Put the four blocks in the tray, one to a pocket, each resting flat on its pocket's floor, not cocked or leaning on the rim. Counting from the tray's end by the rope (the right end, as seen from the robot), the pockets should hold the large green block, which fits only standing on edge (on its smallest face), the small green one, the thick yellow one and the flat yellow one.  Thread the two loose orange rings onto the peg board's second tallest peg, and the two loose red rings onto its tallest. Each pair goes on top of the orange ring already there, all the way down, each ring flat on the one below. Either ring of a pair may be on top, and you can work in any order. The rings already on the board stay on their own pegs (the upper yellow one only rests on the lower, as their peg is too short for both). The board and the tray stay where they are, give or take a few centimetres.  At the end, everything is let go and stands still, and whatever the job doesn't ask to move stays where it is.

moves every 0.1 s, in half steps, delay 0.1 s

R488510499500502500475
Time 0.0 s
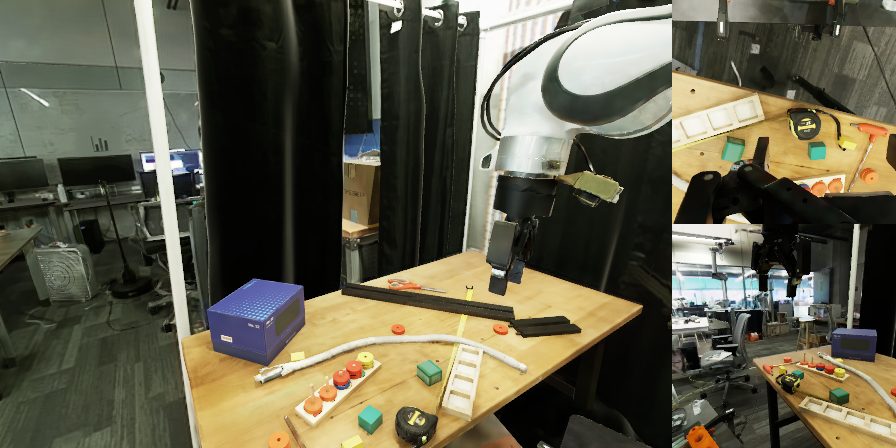C516 R561561361485598489435482426082e646489275

R478520499502504498475
R446550499502510496477
R416574495504516494486
R386602493505522490495
R370618492505526488500
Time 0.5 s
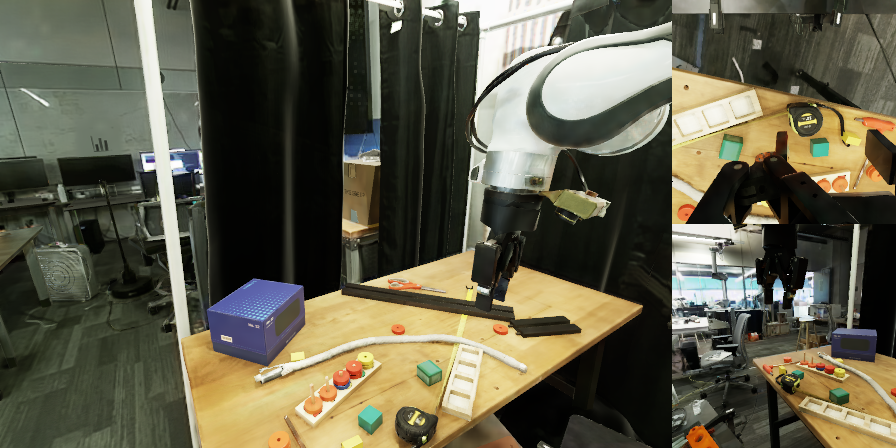C516 R554568361486599492431484429057e642487278

R362628494503528488500
R360632496503528488500
R358632498501528488500
R356632498501528488500
R352626497499528488500
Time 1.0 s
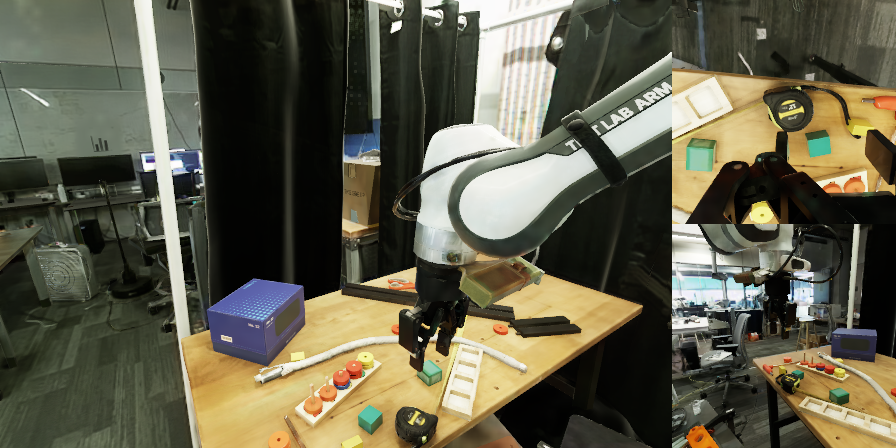C516 R529593359493600500419494442058e619476295

R350624499499528488500
R366614504499524488500
R381604509499522490500
R407592515498518492500
R427582518498514496500
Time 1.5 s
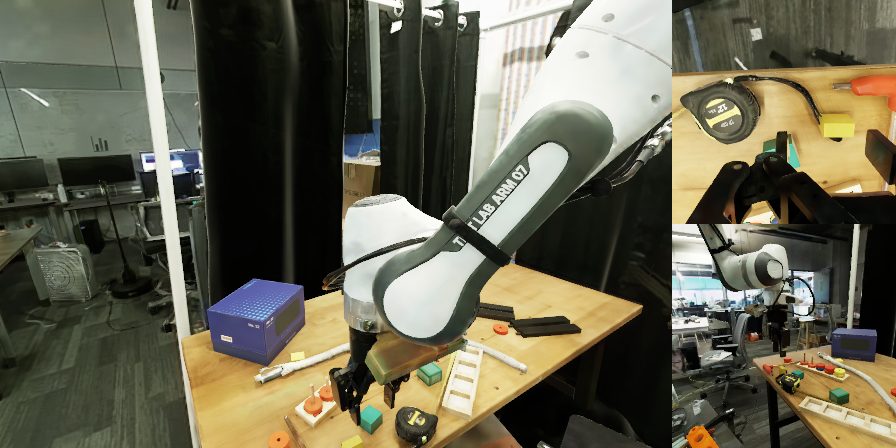C516 R508614358499600501411500454058e594475315

R455560513498508498500
R478544507
R490522505
R494506508
R494496508
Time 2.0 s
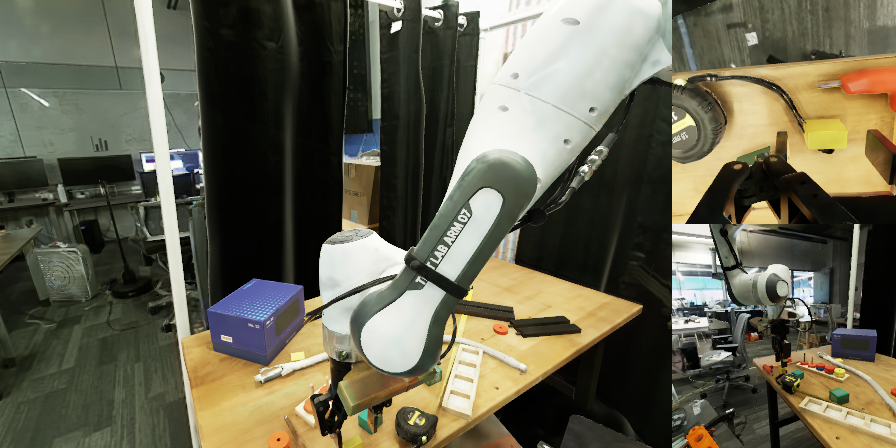C516 R504623358501600499410500456058e584479324

R493494510
R493494510
R494494508
R496496506
R498498504
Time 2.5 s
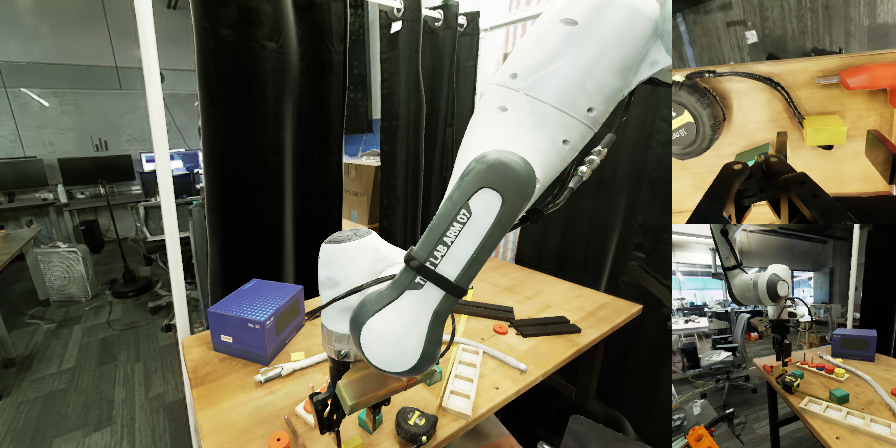C516 R503622359500600500410500457058e583479324

hold
hold
hold
hold
hold
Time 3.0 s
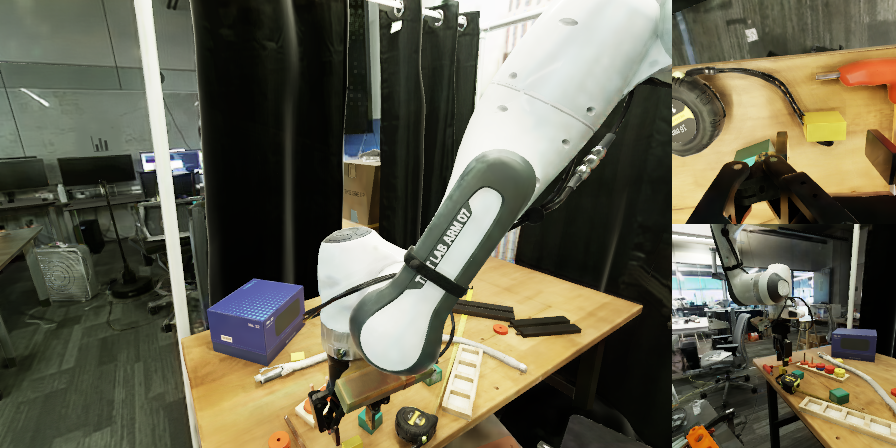C516 R503622359500600500410500457058e583479324

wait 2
R496508500
R492514500
R492520500
R492522500
R492524500
R494524500
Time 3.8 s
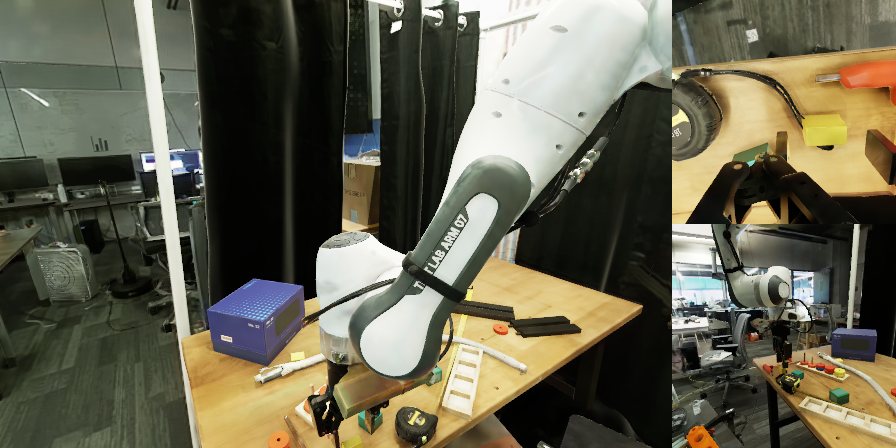C516 R503624359501600500410501457058e582480325

R496522500
R498522502
R498518502
R500514502
R500510504
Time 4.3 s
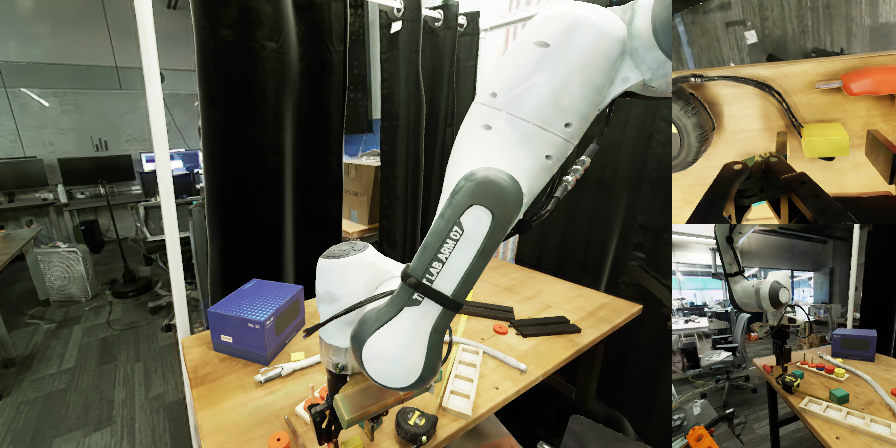C516 R502628358501600499410500457058e580481327

R500506504
R500504506
R500502506
R500502506
R500502504
hold
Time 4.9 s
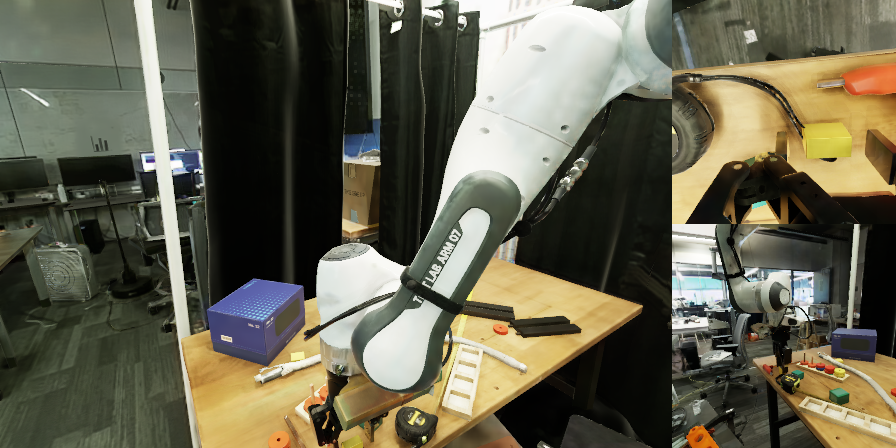C516 R502628359500600500410500457058e579481328

hold
hold
hold
hold
hold
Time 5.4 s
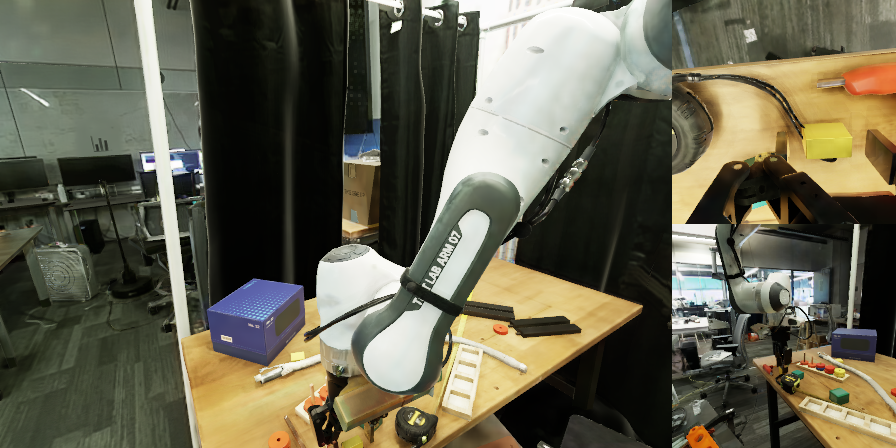C516 R502629359500600500410500457058e579482328

hold
hold
R500500500500500500460
R500500500500500500460
R500500500500500500460
R500500500500500500460
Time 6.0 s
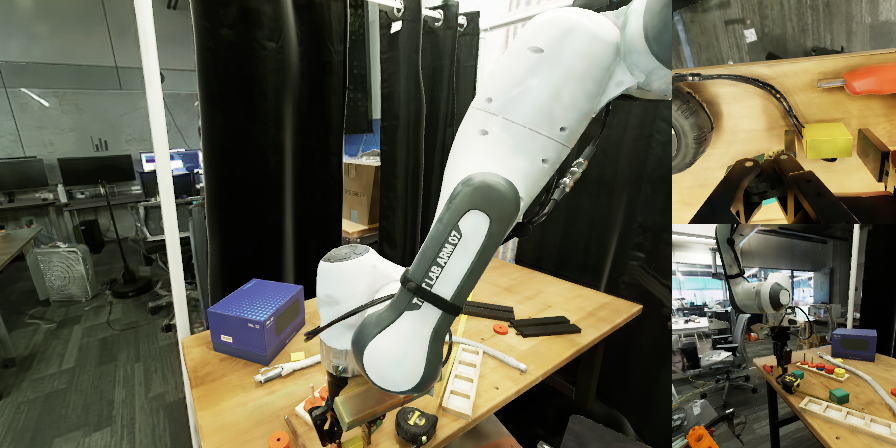C516 R502629359500600500410500457038e579482328

R500500500500500500462
R502500500500500500467
R502500500500500500467
R502500500500500500467
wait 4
R502484498
R502468498
R512428501500498500490
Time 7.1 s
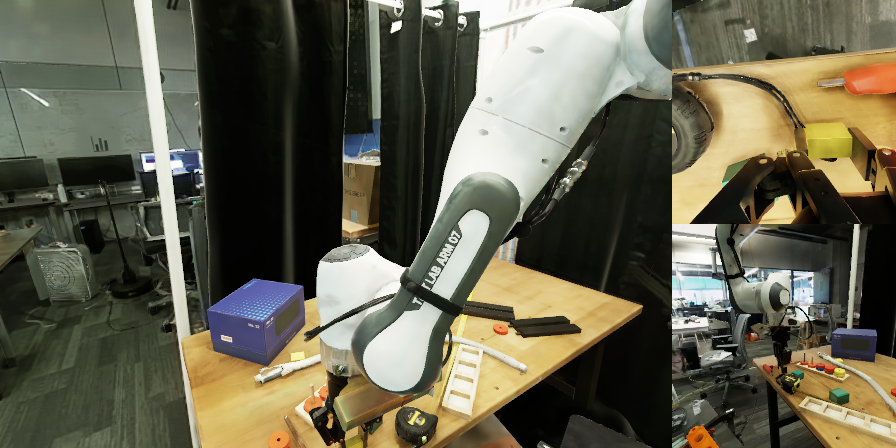C516 R502628359500600500410500457032e581481326

R520390501500496500490
R565384524500482498490
R606390544500472498490
R648426565498462498490
R674458578498456496490
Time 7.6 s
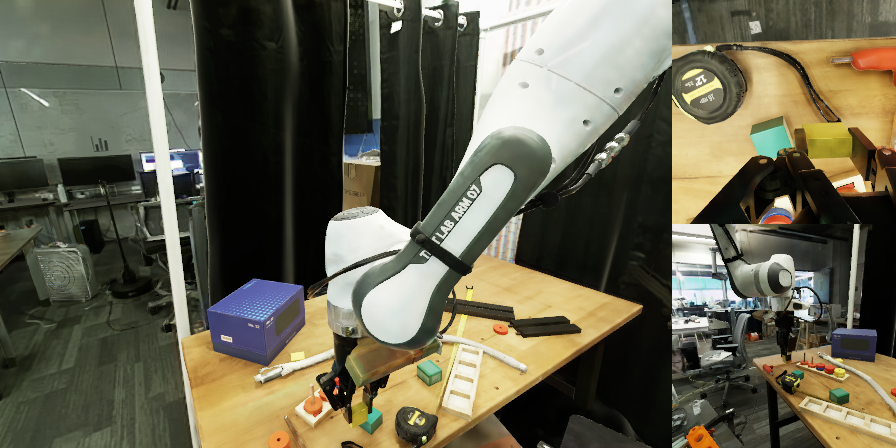C516 R510613366499600501415500448032e591476320

R684480581498452496490
R682490579496450498490
R672492574496450500490
R664490574496450500490
R640498564498454502490
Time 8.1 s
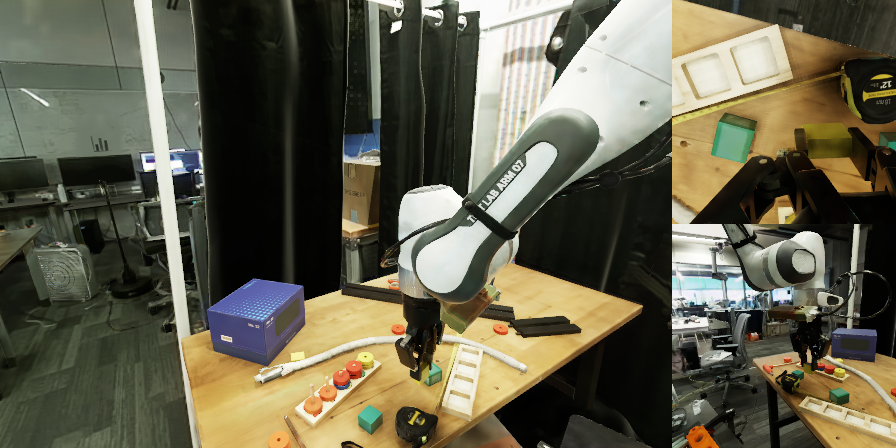C516 R543612385501600501434501425032e602474315

R623506555500458500490
R590526541500466500490
R564544532502474500490
R537558520500482500490
R521566513500486500490
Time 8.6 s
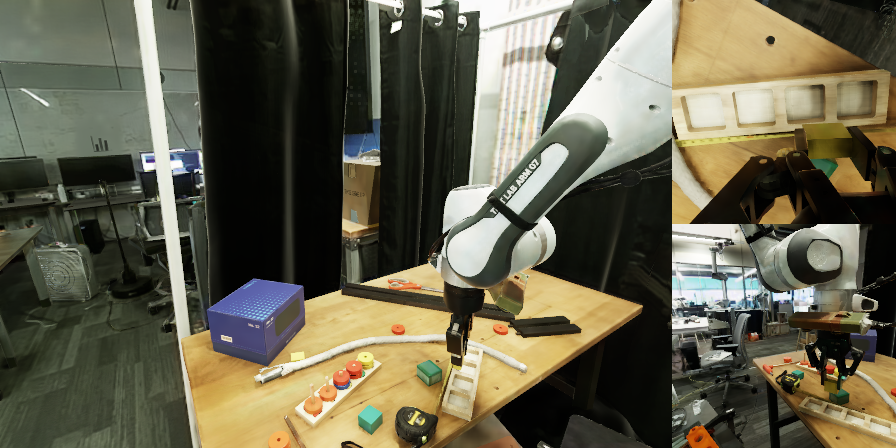C516 R560616394500600500448500414032e605474318

R512556503500490500490
R510544497500494500490
R508524496
R506510498
hold
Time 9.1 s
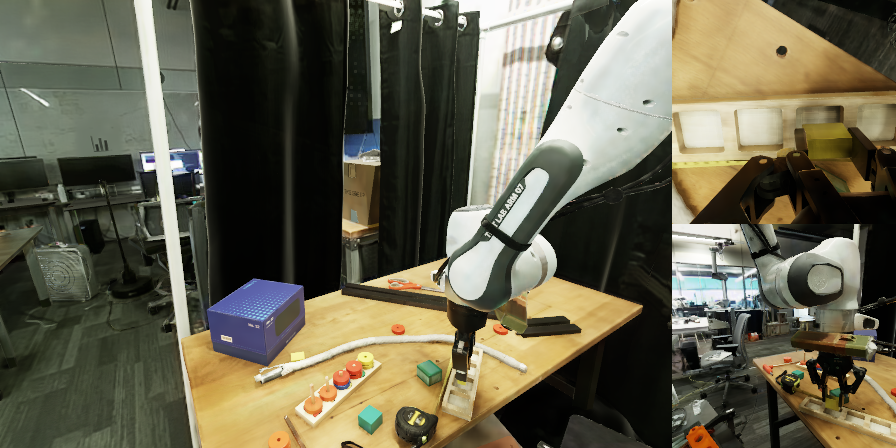C516 R562624394501600500451501413032e601475324

hold
hold
R504498498
hold
hold
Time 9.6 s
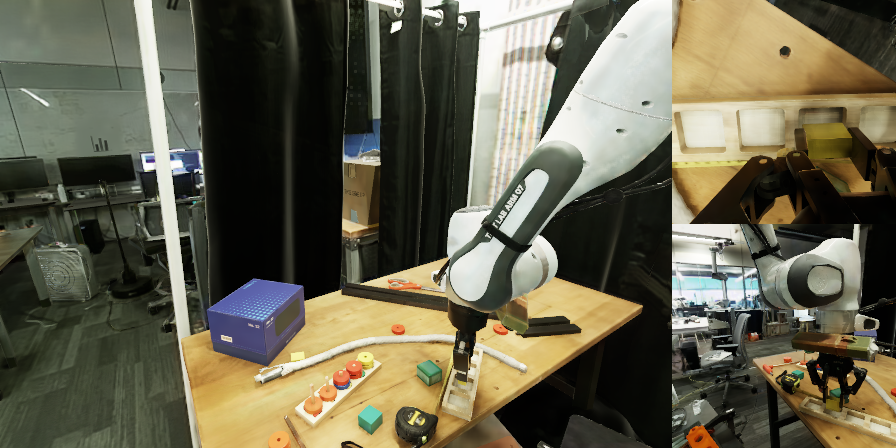C516 R562624394501600500452501412032e601475324

hold
R498496498
R496496498
R496496498
R498498498
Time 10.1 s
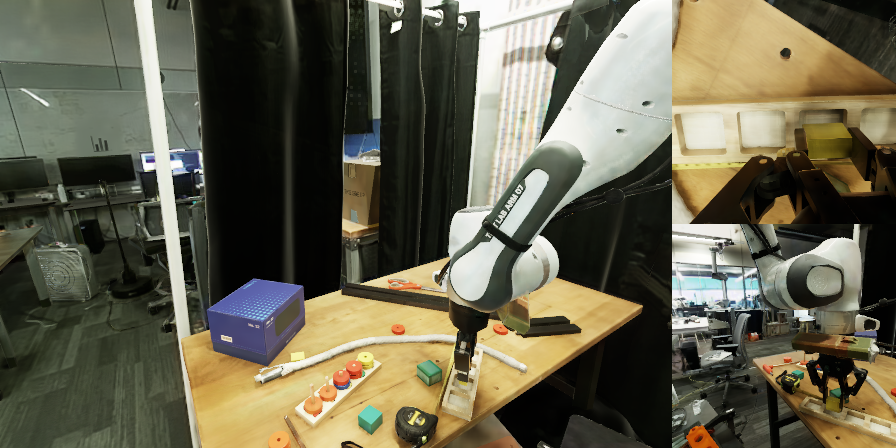C516 R562624394501600500452501412032e601475324

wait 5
R500502502
R500504502
R498506504
R498508504
R498512506498500498490
R498514506
R498516506
R498518508
R498520508496500496490
R498520508
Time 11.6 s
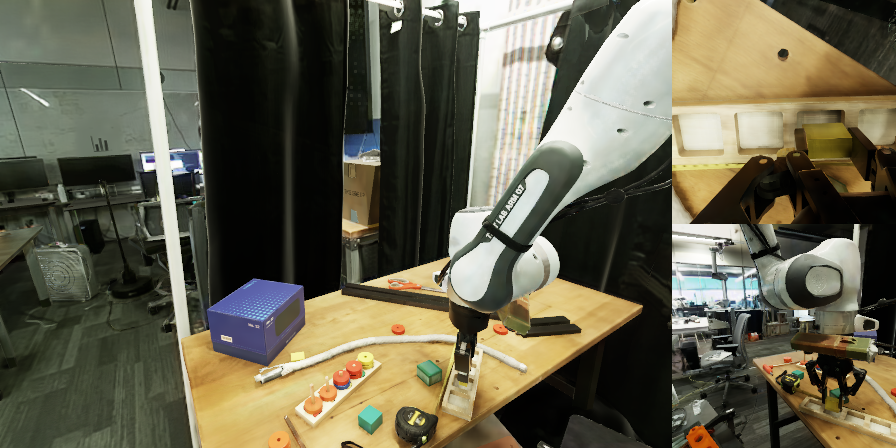C516 R562624394501600500452500412032e601475324

R498520508
R496518508500500500490
R496518508
R498518508
R498518504
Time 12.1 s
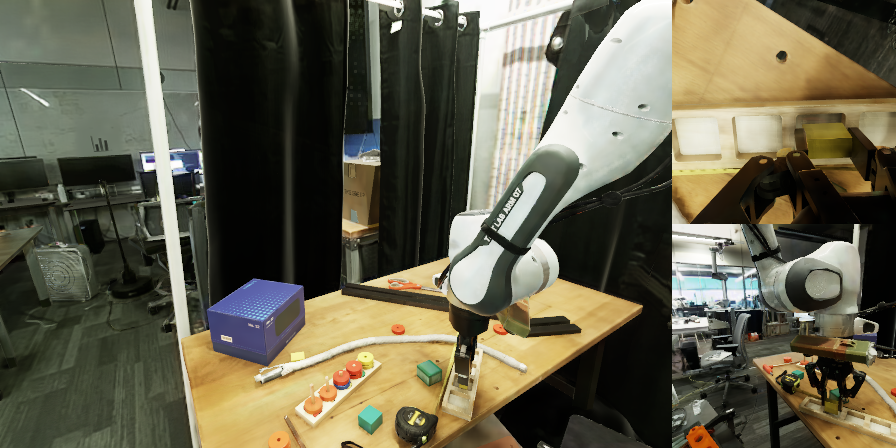C516 R562626393501600500451500413032e600475325

R500516504500498500490
R500514504
R500512504
R500512504
R500510504
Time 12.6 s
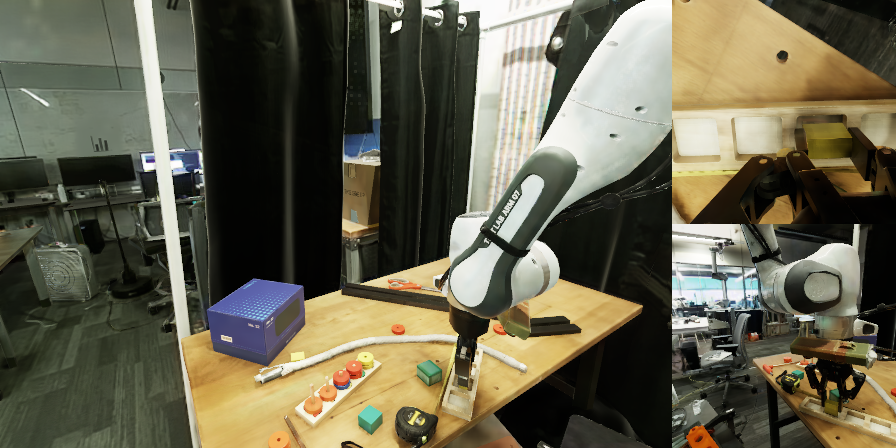C516 R562627393500600500452500412032e600476326

R498508504
R498504506
R498502506
R498498506
R498498506
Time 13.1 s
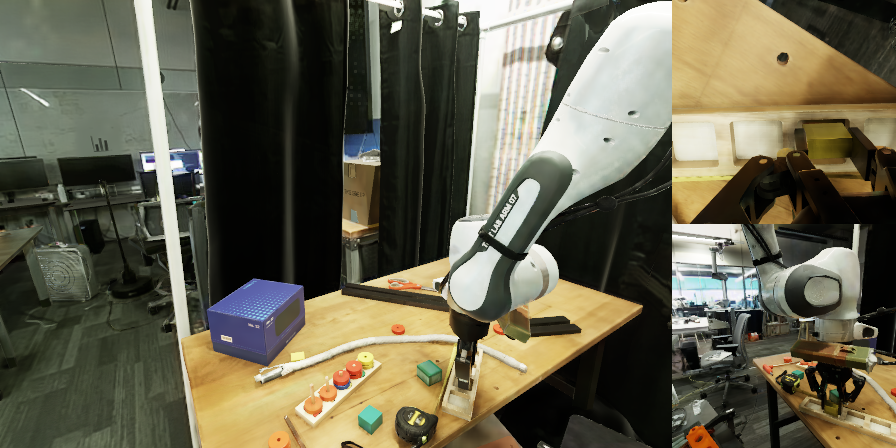C516 R562628393501600500452500412032e599476327

R498498504
hold
hold
hold
hold
R500500498500500500514
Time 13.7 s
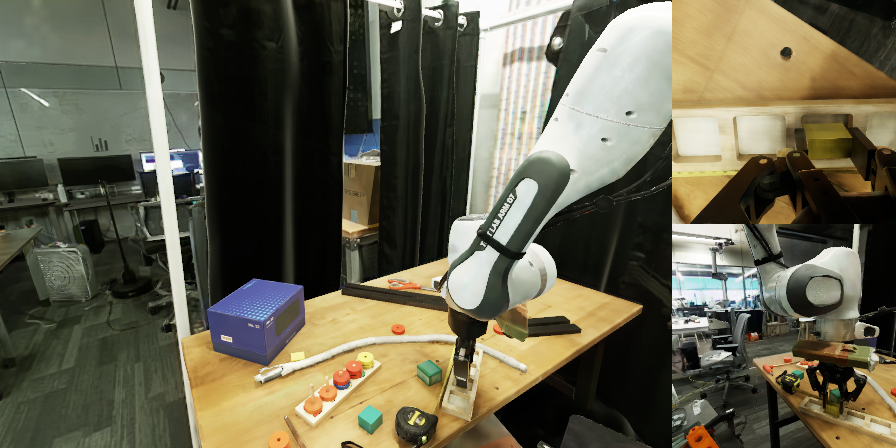C516 R562628394500600500452500412032e599476327

R500500498500500500512
R500500498500500500512
R500500498500500500507
hold
hold
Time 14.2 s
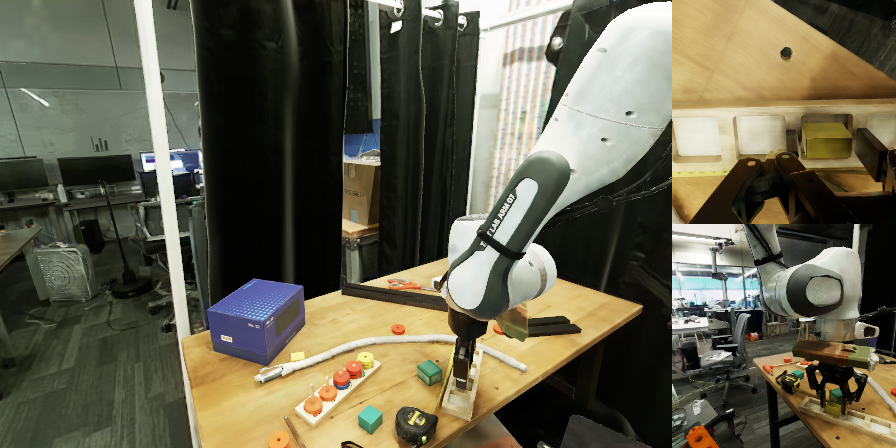C516 R562628394500600500452500412043e600476326

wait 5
R502484496
R502470496
R496430494500504500500
R490394493500506500500
R444390505502524502505
R399402514506538504505
R359436520506552504500
R334470524504560502500
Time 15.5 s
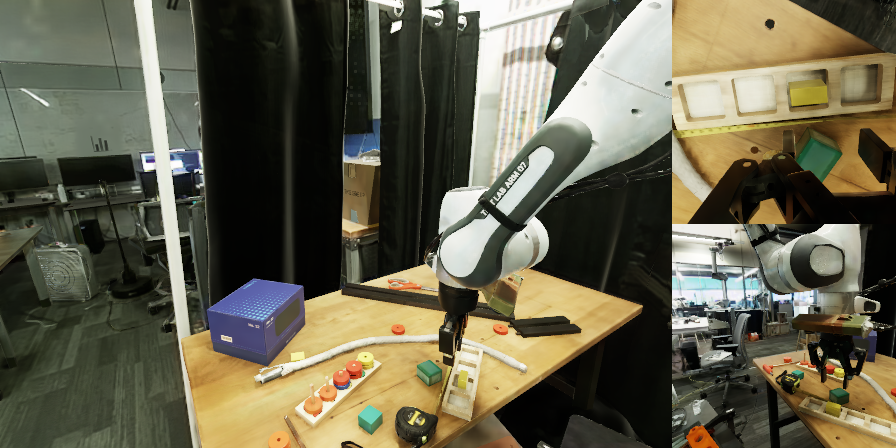C516 R550612396497600503440501420049e602474320

R324494532502566502500
R321508540500568502500
R321516548502568500500
R323518554502568498500
R322516556504568498500
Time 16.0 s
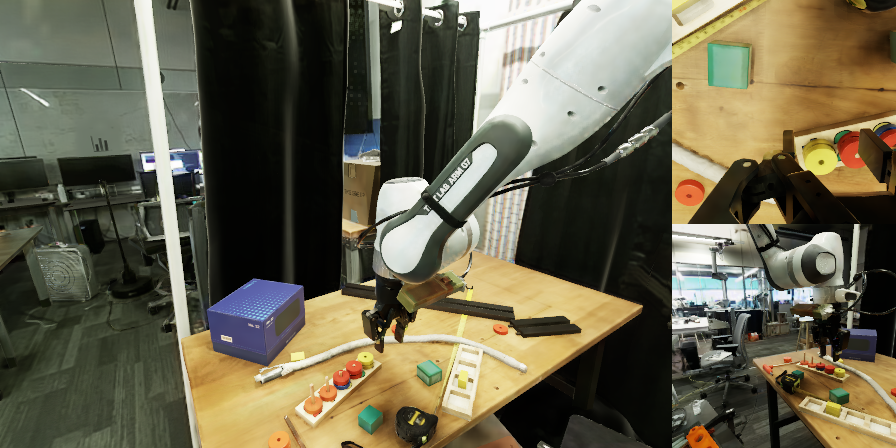C516 R517609401494600507413499450049e590478327

R322514558504568496500
R332518560514560499500
R344522565524554499500
R376534569544540501500
R400540572558528503500
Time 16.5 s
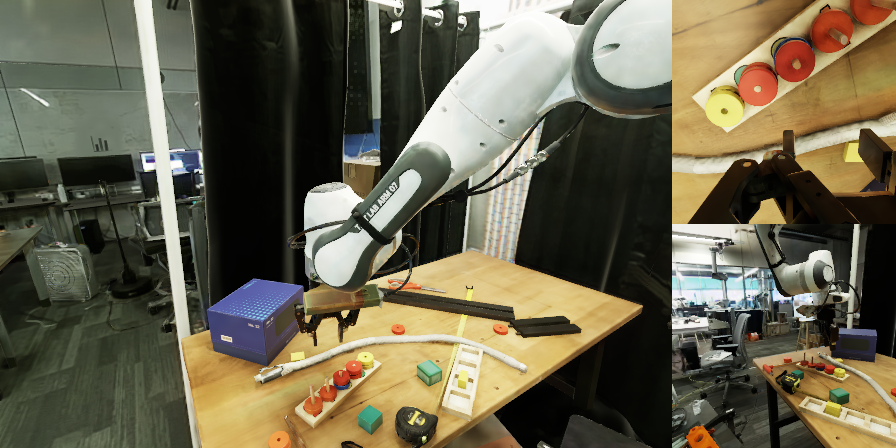C516 R487611408496598518401499483049e573488335

R420544567564516506500
R434546560562510508500
R445546553550506507500
R451548551540502506500
R461542542526500506500
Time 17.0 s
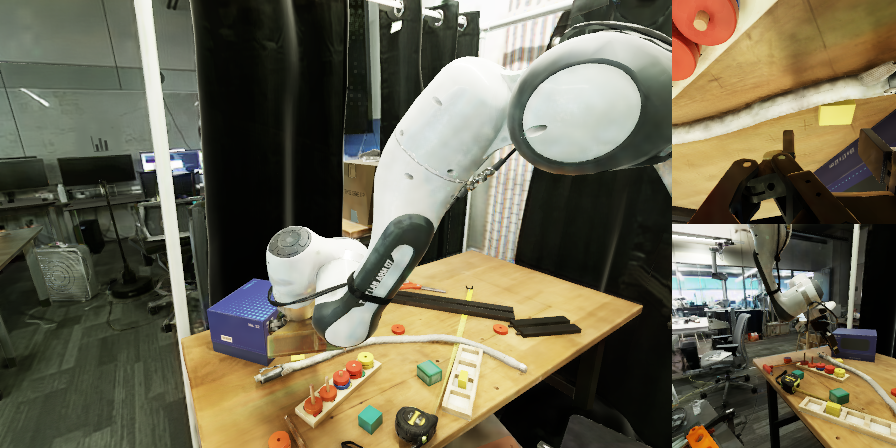C516 R476619417496586550400502490049e558496332

R470536534518500503500
R479522525512500503500
R483508519508500502500
R487500513506500504500
R489498511506498504500
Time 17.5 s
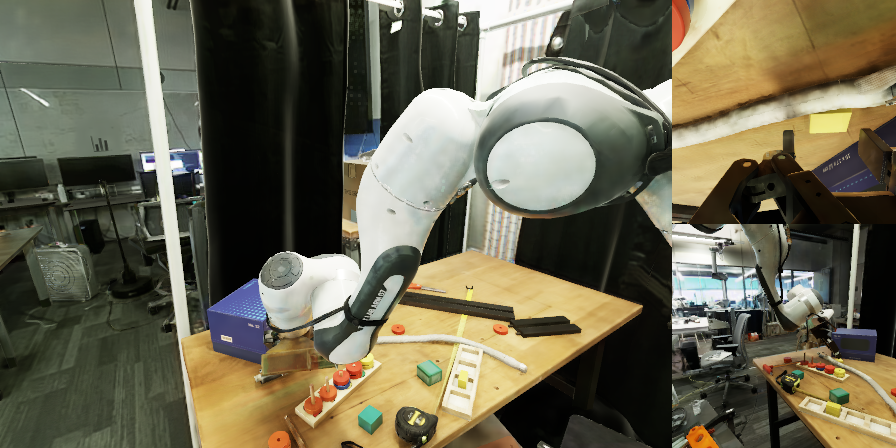C516 R473624420496583555400502491049e552502331

R493498510506498502500
R494500508
R494502504
R494504502
R496502502
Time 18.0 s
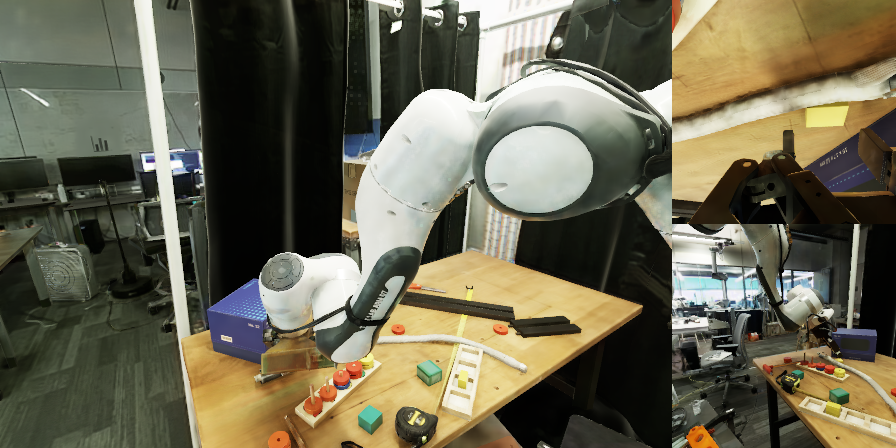C516 R473624421495582557400501490049e551502331

hold
hold
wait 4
R498502504498496500500
R496506508498492500500
R495506510498490500500
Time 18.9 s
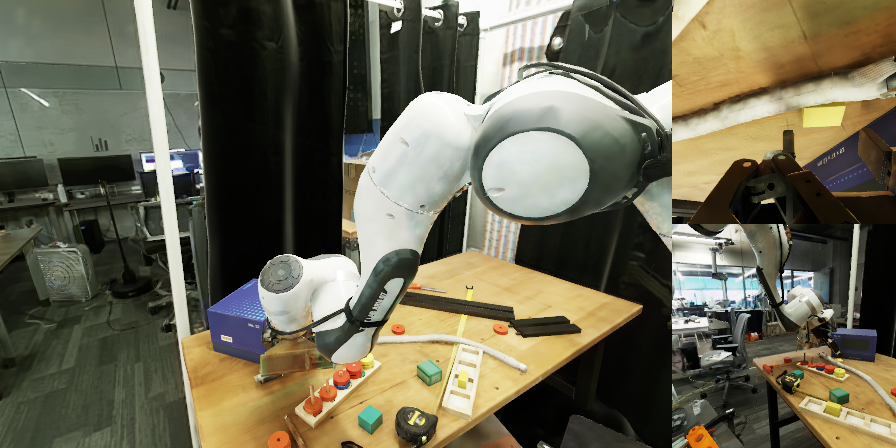C516 R472624421494582557401500490049e551503331

R497512512498492500500
R497514516500494498500
R497514514
R497516510
R498518508
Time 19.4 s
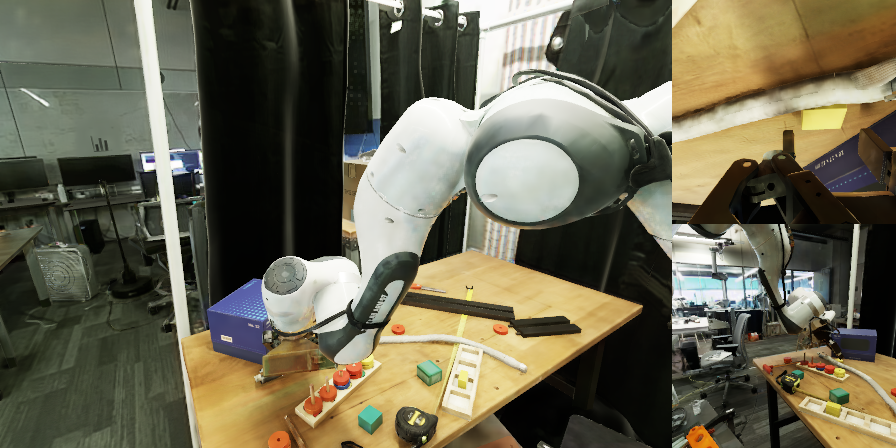C516 R472626422493582557401500488049e550504332

R500518506
R500518506
R500514504
R500512504
R500506504
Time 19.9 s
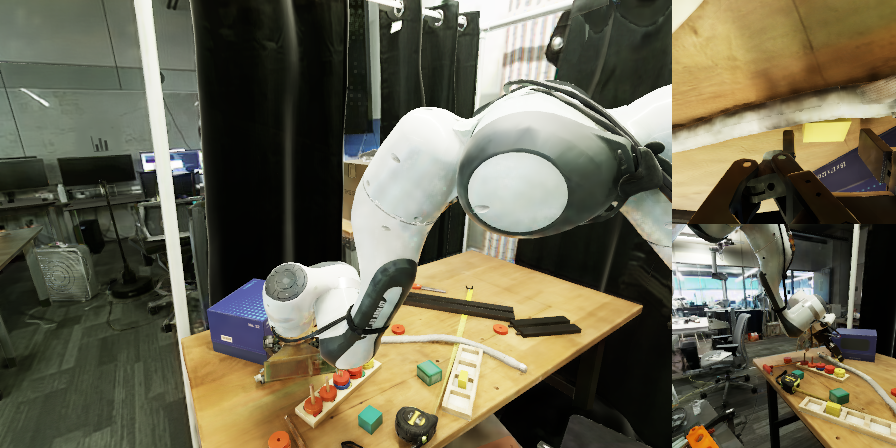C516 R472629422493582557401501486049e549506332

R500504504
hold
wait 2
R500504504
R500504504498500500460
R500504504498500500460
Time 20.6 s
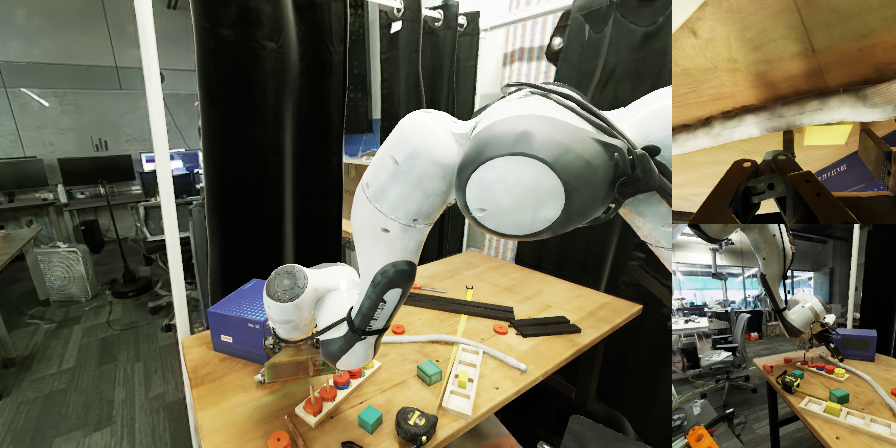C516 R472629423493582557401501486047e549506333

R500502502498500500460
R498502500498500500462
R498502496498500500469
R498502496498498500469
R498502496498498500469
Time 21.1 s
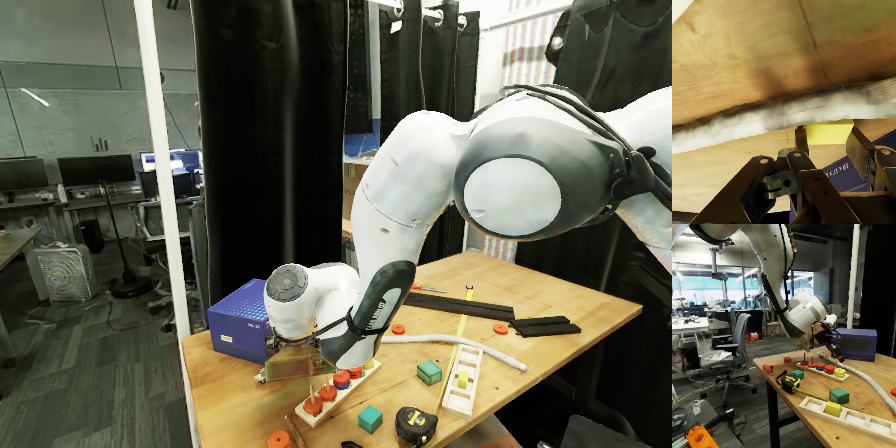C516 R472629424493582557401501487031e549507333

R500502496
R500502496
R502502496
R502502496
R502488496
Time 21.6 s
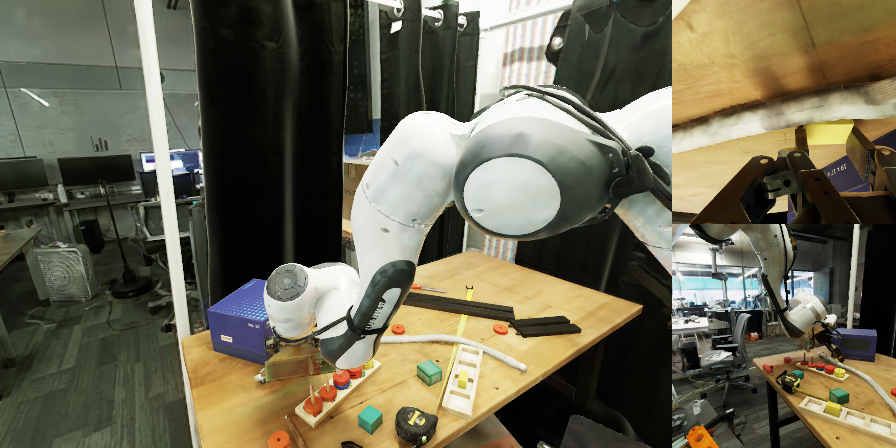C516 R471629424492582557401501486031e549506334

R502474496
R513442485496504500490
R522414473492508500490
R551400453468510494490
R578400432444510491490
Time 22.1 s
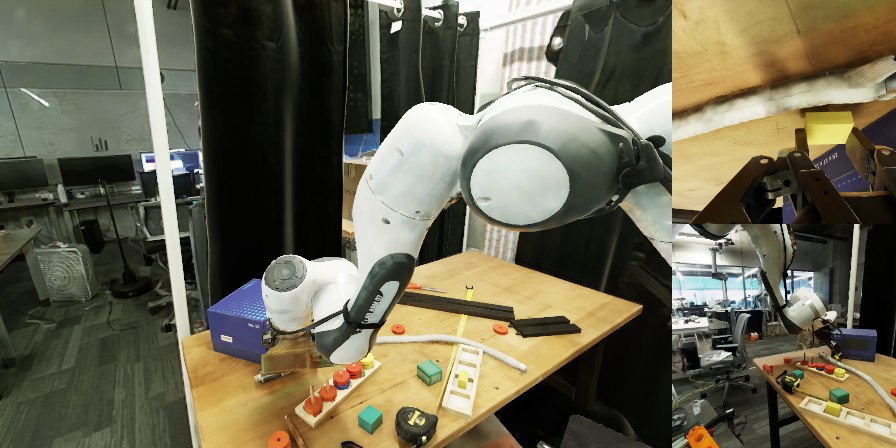C516 R470623422492585553401499488031e554502335

R615412417429496486490
R642424410423484485490
R670452410445464485490
R682476408465450488490
R692496403483440489490
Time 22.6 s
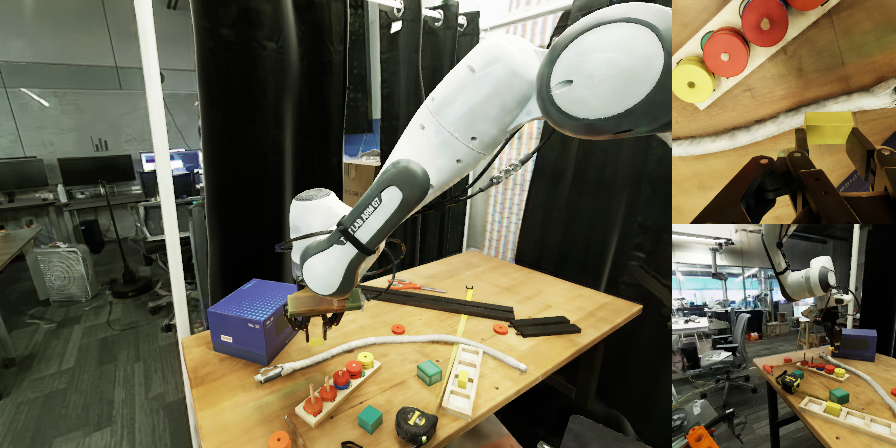C516 R490612412495599515403499476031e574488337

R694504399492436492490
R692502403498436496490
R692498405500436500490
R692494409500436500490
R687492413502436500490
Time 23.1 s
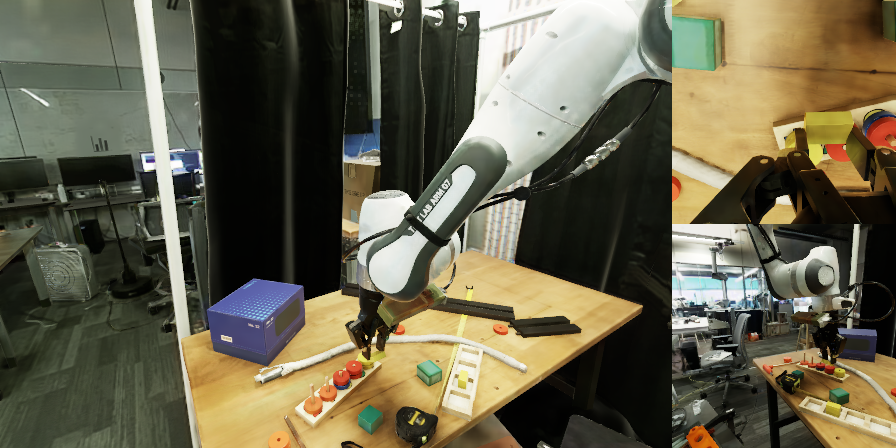C516 R522615398493599508422500437031e591478328

R673492420502440502490
R659494425504446502490
R626508437506458506490
R597524448507468510490
R562536460507480512490
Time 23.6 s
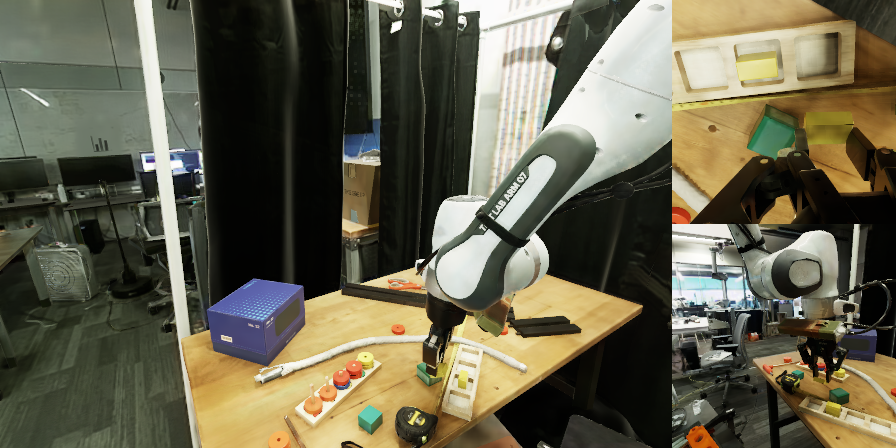C516 R549617389489599508447501415031e603474317

R536544468505488512490
R520536471504494508490
R512530475
R507520482
R505510488
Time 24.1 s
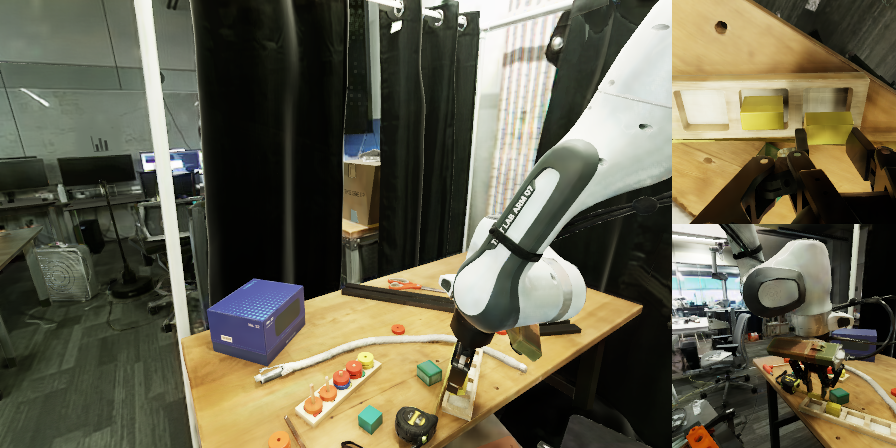C516 R553623385484598509453501412031e604474318

R504504492
R504502492
R504502492
R502502492
R502502492
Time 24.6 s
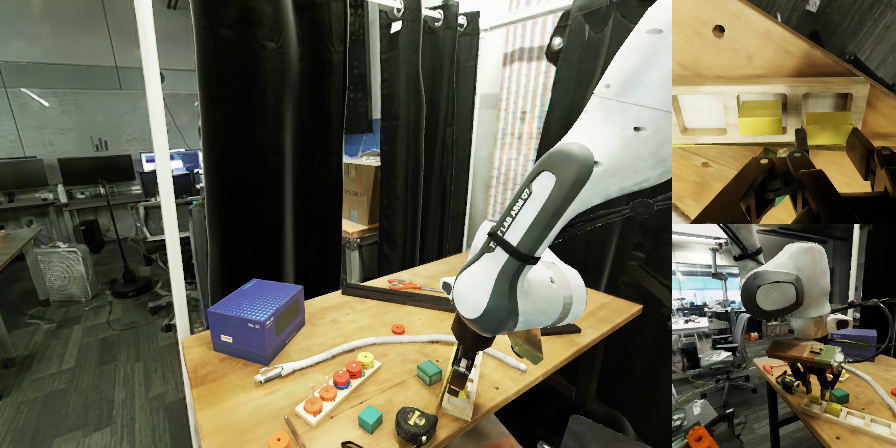C516 R554624385484598509452501412031e603474319

R502500494
R500498496
hold
hold
hold
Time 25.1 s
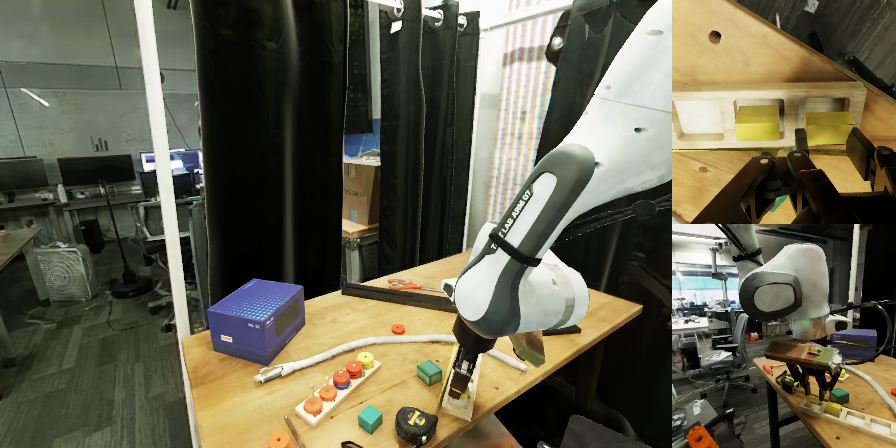C516 R554624384484598509452501412031e604474319

hold
hold
hold
hold
hold
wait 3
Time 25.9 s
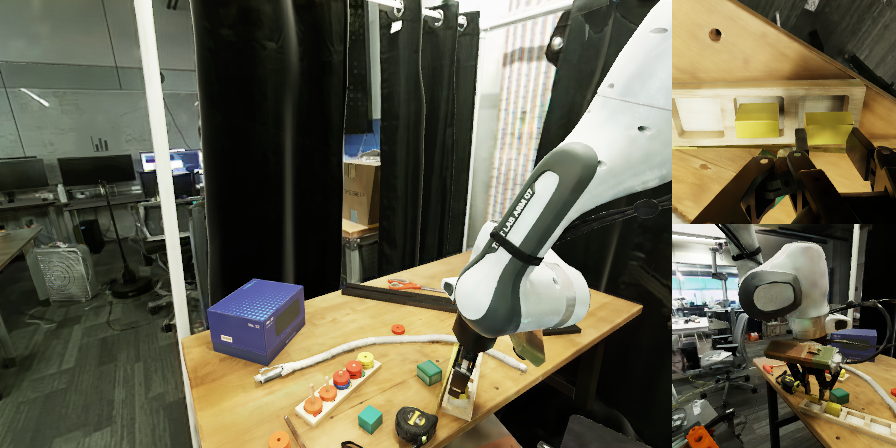C516 R554624384484598510452501412031e604474318

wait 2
R498504502
R496506504500498498490
R494508504
R494512506498498496490
R494514506
R494516508
R494518508498498496490
R493520510498498494490
R493520510498498494490
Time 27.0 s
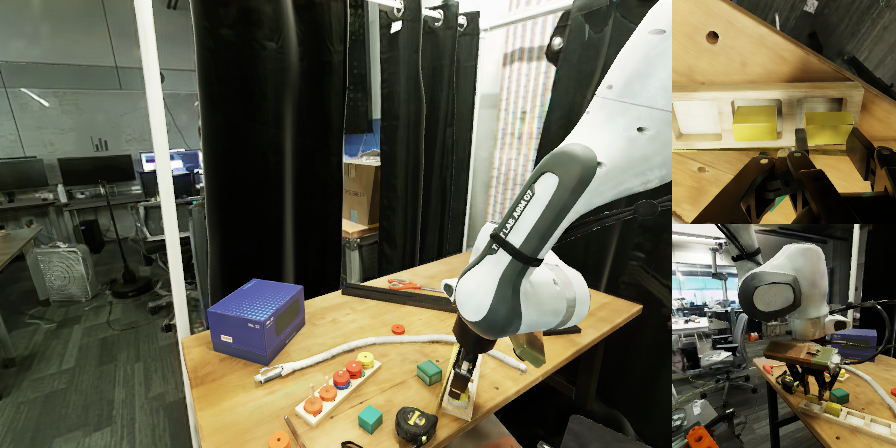C516 R554625384484598509452500412031e603474319

R493520512498498494490
R493520510498498496490
R496518508500500500490
R496516508
R496516508502500502490
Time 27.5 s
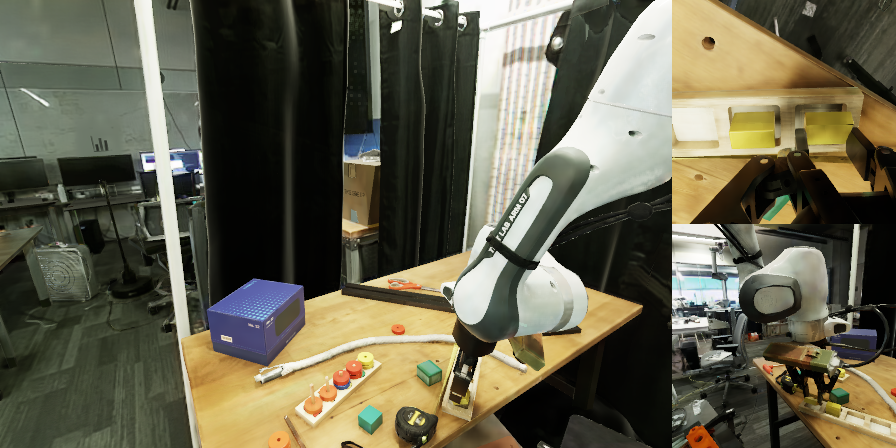C516 R554626383484598508451499413031e602474320

R497514510
R499514512
R499514512
R501514512
R501514512
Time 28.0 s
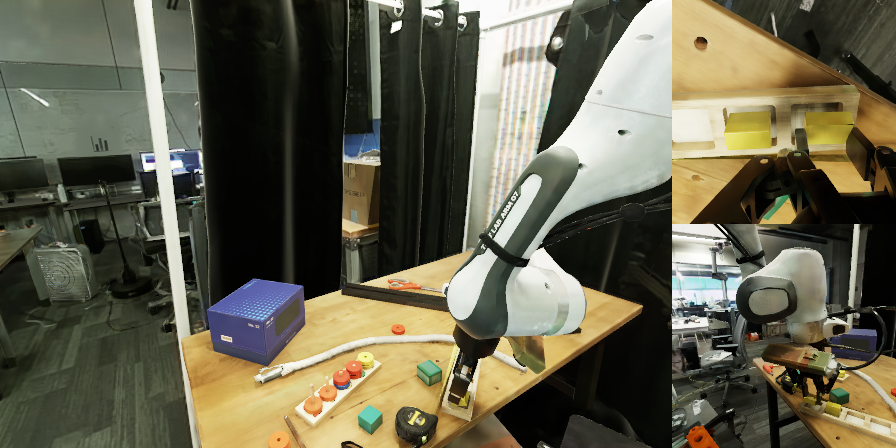C516 R553626383483598509451499413031e601474320

R501514512
R501514510
R501514510
R500500500500500500490
R500500500
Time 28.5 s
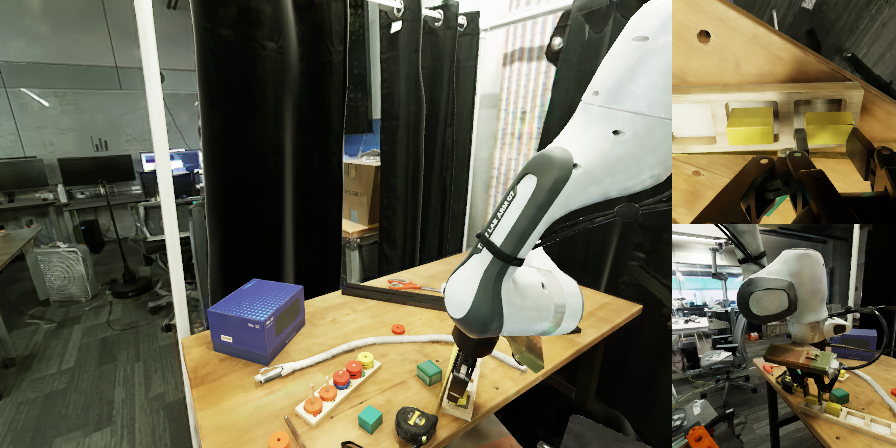C516 R553626384483598509452500413031e601474320

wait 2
R504492500
R506486502500498498490
R506482502
R506480500
R504480496
R500482492
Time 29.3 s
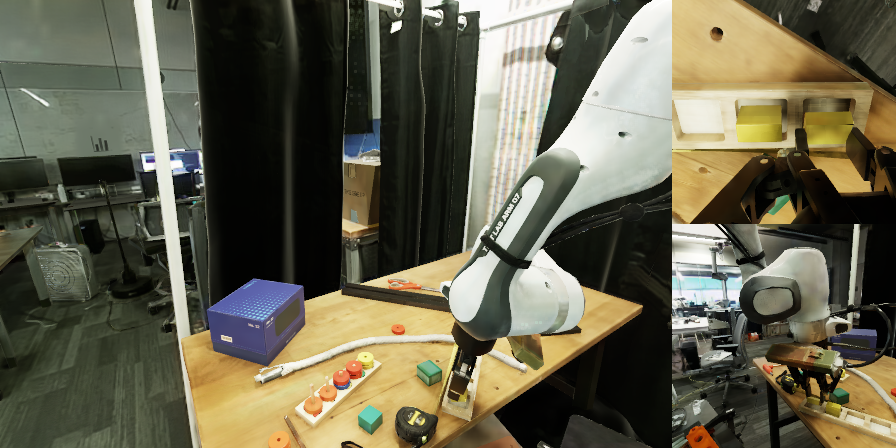C516 R554626385484598510453502412031e601474320

R499482490
R499482488
R499482488
R499484490
R501488490
